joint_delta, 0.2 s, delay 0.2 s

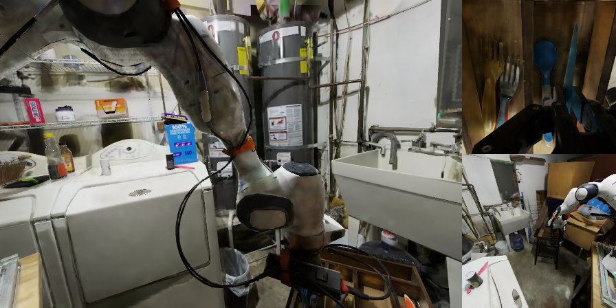R joints -22 56 -3 -103 28 163 -66, 571 -270 -195, 14 5 -99, -29 96 0, 11. Camera 168 -464 242, 68 71 -16, 71 -70 -7

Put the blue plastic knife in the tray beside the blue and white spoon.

R491511510513500508500489
